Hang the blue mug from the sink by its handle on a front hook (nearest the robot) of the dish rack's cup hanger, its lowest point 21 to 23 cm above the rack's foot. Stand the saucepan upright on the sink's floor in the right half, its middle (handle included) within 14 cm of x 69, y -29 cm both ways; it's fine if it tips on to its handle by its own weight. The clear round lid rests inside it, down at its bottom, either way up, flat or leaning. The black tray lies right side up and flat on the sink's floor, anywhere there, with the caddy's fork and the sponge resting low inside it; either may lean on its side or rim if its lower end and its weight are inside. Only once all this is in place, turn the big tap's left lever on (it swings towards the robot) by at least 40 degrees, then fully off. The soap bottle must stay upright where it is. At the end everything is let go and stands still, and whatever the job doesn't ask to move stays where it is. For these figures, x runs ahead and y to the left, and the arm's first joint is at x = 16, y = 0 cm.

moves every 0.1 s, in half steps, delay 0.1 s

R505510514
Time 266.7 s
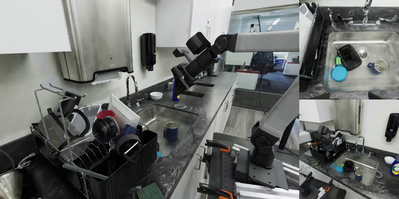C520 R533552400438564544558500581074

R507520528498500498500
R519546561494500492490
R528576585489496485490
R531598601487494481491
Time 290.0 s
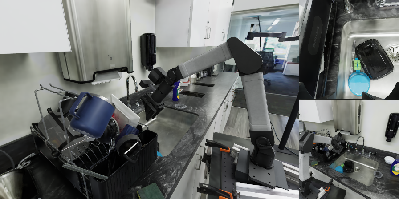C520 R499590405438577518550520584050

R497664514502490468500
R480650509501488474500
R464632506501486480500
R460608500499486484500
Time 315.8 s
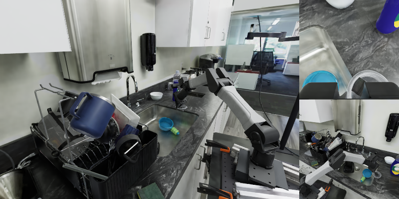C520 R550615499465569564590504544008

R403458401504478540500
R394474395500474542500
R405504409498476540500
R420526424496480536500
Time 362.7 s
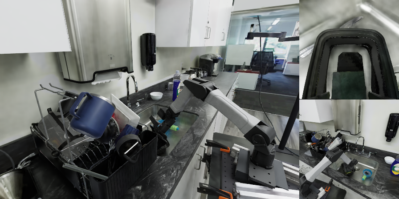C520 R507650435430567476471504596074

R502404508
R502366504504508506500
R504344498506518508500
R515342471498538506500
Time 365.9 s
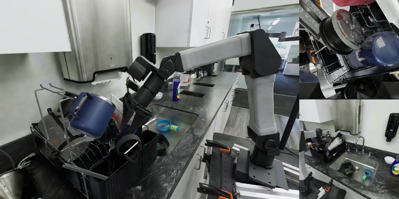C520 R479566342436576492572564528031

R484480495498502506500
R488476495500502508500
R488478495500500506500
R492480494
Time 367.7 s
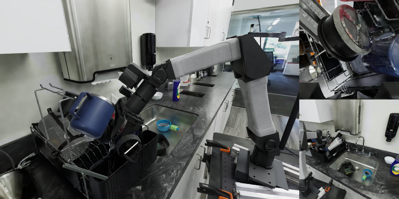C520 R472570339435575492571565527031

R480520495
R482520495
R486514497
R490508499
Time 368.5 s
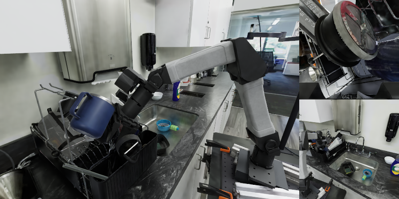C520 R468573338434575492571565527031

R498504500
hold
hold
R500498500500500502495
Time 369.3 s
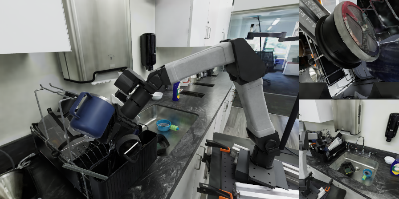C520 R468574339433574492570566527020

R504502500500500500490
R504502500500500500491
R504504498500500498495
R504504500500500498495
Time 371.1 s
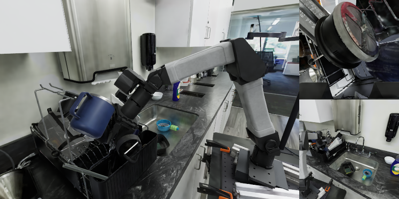C520 R468574339434575493571565527019

R508456542486498507500
R507440556485498513500
R503424562485498517500
R500404568485498523500
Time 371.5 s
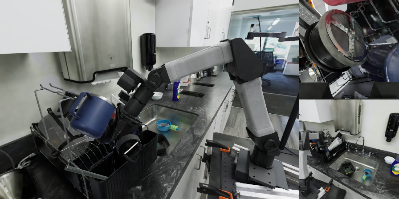C520 R471574342437576488573564522019

R496388584487500527500
R491372599493500526500
R487366595497498526500
R484368587501494526500
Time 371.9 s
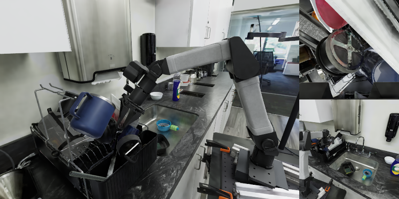C520 R472564354435574483573567514018

R484384581503492524500
R500404586505494522500
R517420595505496522500
R541424602507496524500
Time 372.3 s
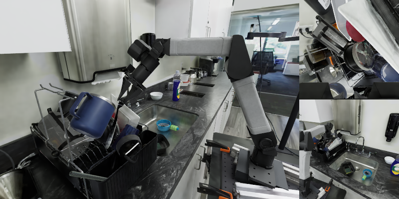C520 R473546365430569483568572513018

R556416605511498527500
R572422604513502525500
R581414602515504527500
R593428599515510523500
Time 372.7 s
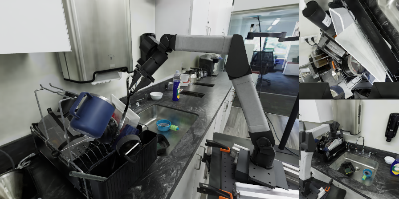C520 R482541382427567487566575511018

R599456599513516515500
R591498601508526506500
R581522602508532502500
R567542603508542500500
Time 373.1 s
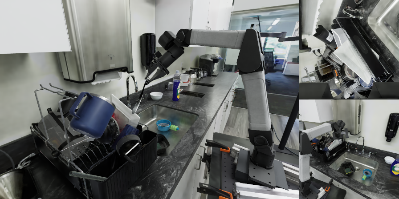C520 R496537398423564499564577505018

R559554603508550498500
R549566604506560494500
R546578606506568492500
R542590610503576490500
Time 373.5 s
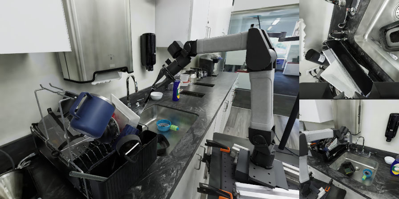C520 R503549413427566518565575492018

R540592608501580490500
R538590606502578492500
R538590606504574494500
R535600598500564496500
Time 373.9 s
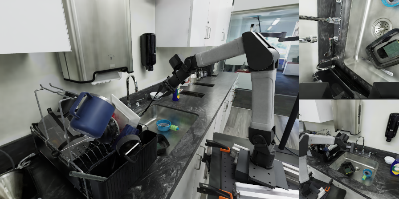C520 R506566426441569543563572471018

R535618588496556496500
R532632574494544498500
R529630565494534500500
R525624553494524504500
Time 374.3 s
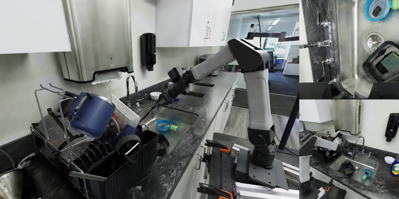C520 R507583437453569556554572457018

R522620545494516508500
R520610535492510508500
R518600529492506506500
R513572521494504506500
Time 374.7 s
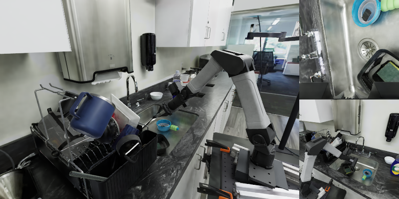C520 R508602443456569558549572452018

R509546518496502506500
R509522514498502506500
R509510514498502506500
R511506515500502506500
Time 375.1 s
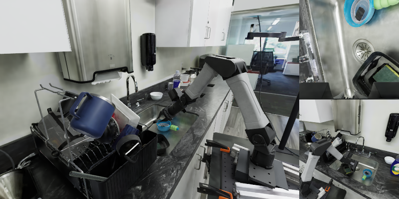C520 R508609443456569557548572450018

R511506513
R513508513
R513510511
R513510509
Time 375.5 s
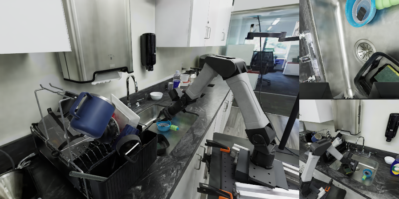C520 R509609444455568558547573450018

R506506506
hold
hold
hold
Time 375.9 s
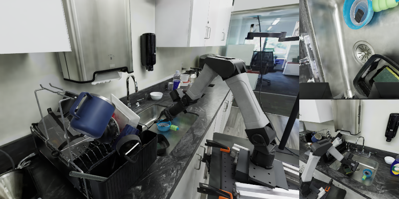C520 R510610445455568557546573449018

hold
hold
R500514500
R500528500498502502500
R502552496
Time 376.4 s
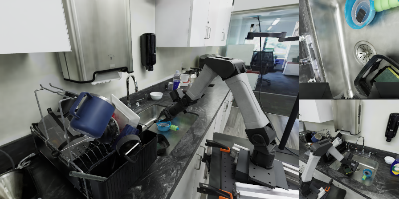C520 R509610446454567558545574450018

R504566492492502502500
R503570490492502502500
R504566492492504502500
R502554494494502504500
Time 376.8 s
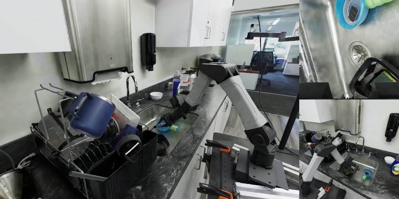C520 R509620445453567557544574448018

R502546496494502506500
R502540498494500508500
R502538498494500508500
R502534496494500508500
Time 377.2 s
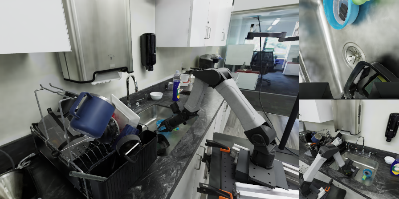C520 R510628445451567556540574447018

R500526496496500506500
R498512498
R498504500
R498498502
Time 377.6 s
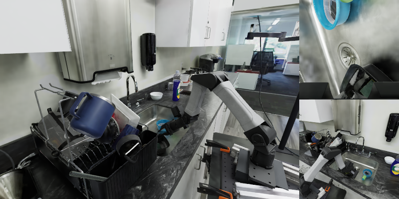C520 R510633444450567555538574445018

R498496504
R498498504
R498498502
R498498502
R498498502
R498498502
R498498502
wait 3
R498498502500500500516
R498498502500500500516
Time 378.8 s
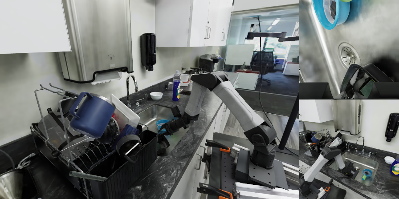C520 R510633444449566555538574445021

R498498502500500500510
hold
R498498502
R498498502
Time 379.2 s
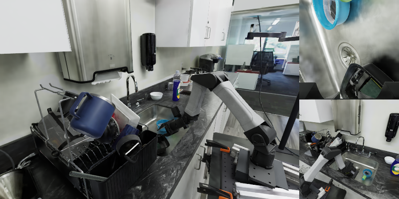C520 R510633444449566555538574445034

R498498502
hold
hold
hold
hold
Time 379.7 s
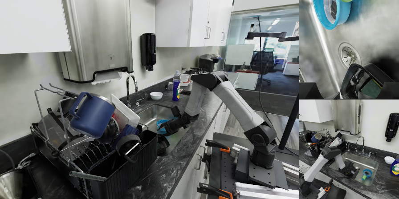C520 R510633444449567555538574445034

R510490499
R522480497
R528460499
R530440498
R508408506506496502500
R487384513512494501500
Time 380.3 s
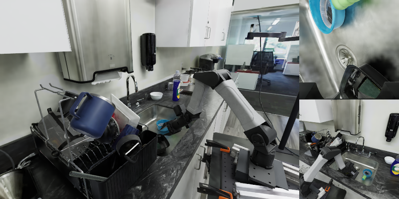C520 R514630444451569553538572441034

R462390508526482497500
R442402507538472490500
R422424500551458481500
R409438489561448475500
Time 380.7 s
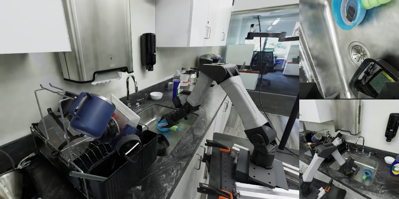C520 R510619446449566555543575450034

R405446485569444470500
R409454485572442466500
R413462486574442464500
R415472486574442462500
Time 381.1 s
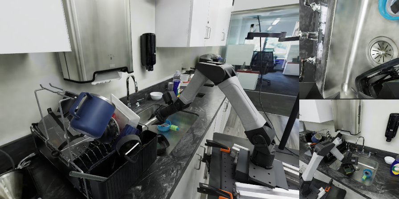C520 R494612443439556556561578489034

R419484486568448466500
R425496484560452469500
R431498486547462482504
R433492491538470494500
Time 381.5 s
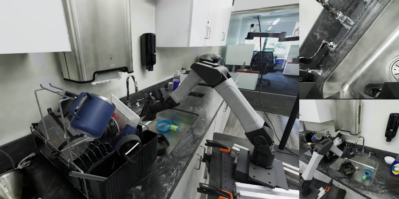C520 R481607441430545555567567530035

R436484495521484515516
R436480497506492530513
R440480495484502545518
R442480493467510558511
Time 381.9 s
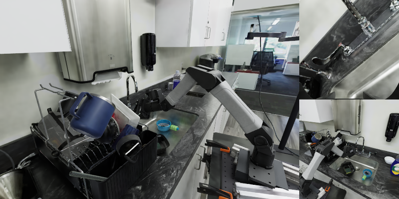C520 R471603444422531555558569543055

R440482493451512563516
R436484495443514565508
R426486500435512563505
R420486504431510564500
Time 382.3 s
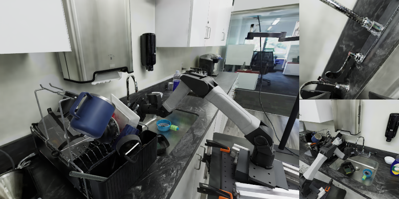C520 R461600446419515557534591525075

R422486506433506558500
R430486508439506551500
R448490503452504539500
R464494498463504528500
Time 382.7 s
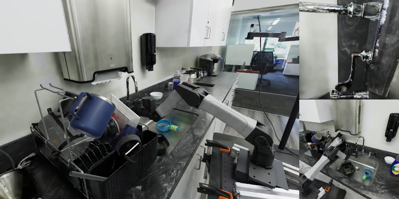C520 R449597449418509557507600495074

R478498493477502515500
R486502493486502509500
R489506491492502504500
R491508490
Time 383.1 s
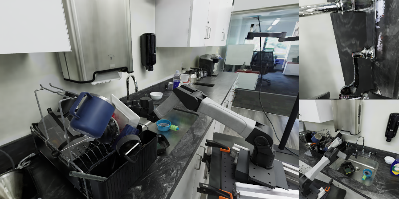C520 R446595450418508556498599483074

R491510490
R491512488
R491510490
R496506492
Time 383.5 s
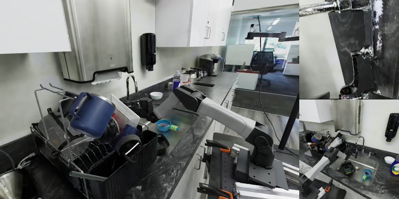C520 R446596449418508557497598481074

hold
R500496504
R502496504
R502496504
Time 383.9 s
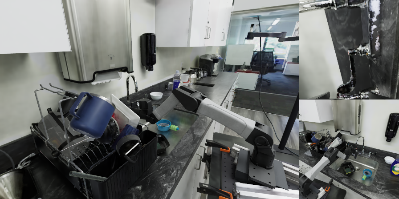C520 R445597448418509557497598481074

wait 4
R492504506
R483510511
R475518515
R473528515
R475526511
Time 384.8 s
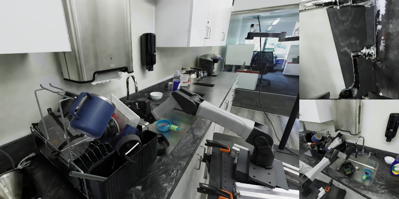C520 R442596451418507557496598482074

R476520509
R476508509
R476502507
R480494499
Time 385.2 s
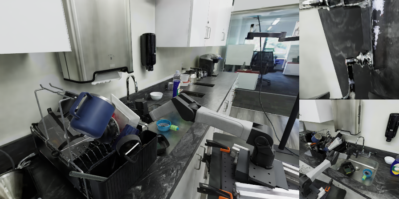C520 R438599454418508557497598482074

R485490491
R489496489
R491500488
R493498490
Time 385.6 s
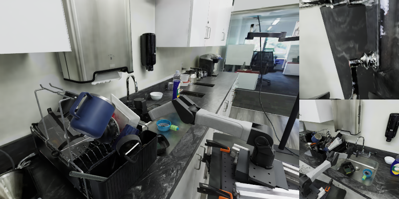C520 R437597454418507557496598482074

R493498490
R493498490
R493498490
R494498492
R496496494
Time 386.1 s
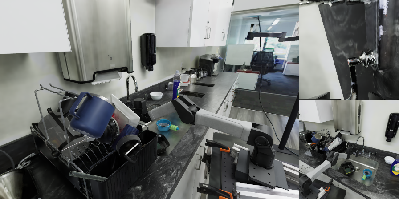C520 R436598453418508557497598482074

R498494498
R500492502
R502492502
R502492502
R502494502
R500494502
R502494502
R502494502
R502494502
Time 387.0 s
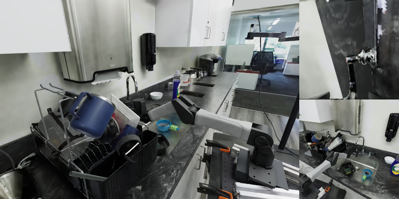C520 R436598453418509557498598481074

R500492502
R500490502
R496484496
R491482490
R487478485
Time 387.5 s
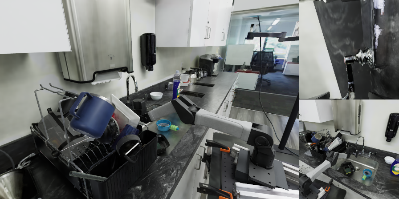C520 R436599453418509557498598481074

R483474477
R481474473
R483478475
R487484483
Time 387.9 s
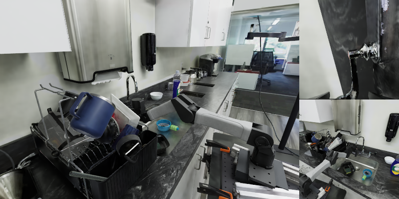C520 R434597450418509557498598481074

R494490492
R498494496
R498494498
R498492498
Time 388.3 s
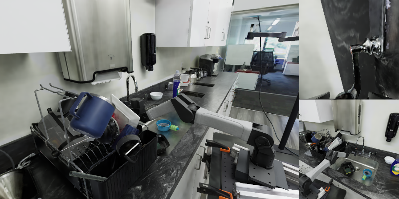C520 R433596449418509557498598481074

R496490496
R498492496
R498492498
R498496496
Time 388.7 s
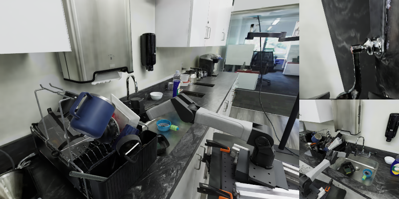C520 R433595449418509557497598481074

hold
hold
R500502500500500500495
R500504500500500498495
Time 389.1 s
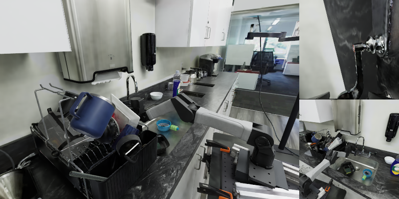C520 R433595449418508557497598481072

R500502502500500500490
R500502502500500500490
R500502502500500500490
R500502502500500500490
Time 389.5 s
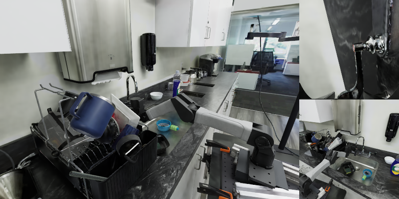C520 R433595449418508557497598481056

R500502502500500500490
R500500502502500500490
R500500502502500500495
R500500502502500500490
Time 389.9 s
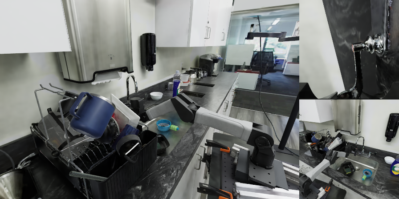C520 R433595449418509557498598481044

R500500502502500500495
R500500500502500500495
R500500500502500500495
R500500502500500500505
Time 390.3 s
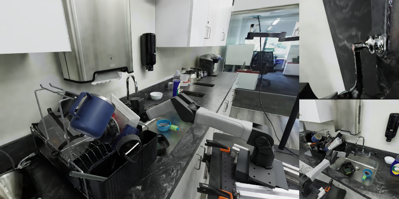C520 R433595449418509557497598481043

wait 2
R512500497500496500500
R522500495500494500500
R534502490500490500500
R539502484500486498500
R545502488498482496500
